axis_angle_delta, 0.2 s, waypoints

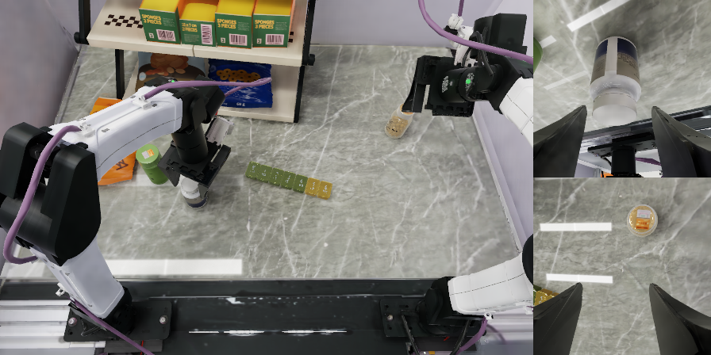R 397 -306 194, 62 10 -78, 0 -99 -12, 68. L 269 181 84, -2 1 -100, -44 -90 0, 66. Camera -52 32 755, 45 -2 -89, -1 -100 2

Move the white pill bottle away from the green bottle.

right position: 2.4 -0.4 -1.6; rotation: -0.37 0.92 0.12 8.7; gripper: 6.6
left position: 0.3 0.2 0.0; rotation: -0.37 -0.27 0.89 0.7; gripper: 6.6
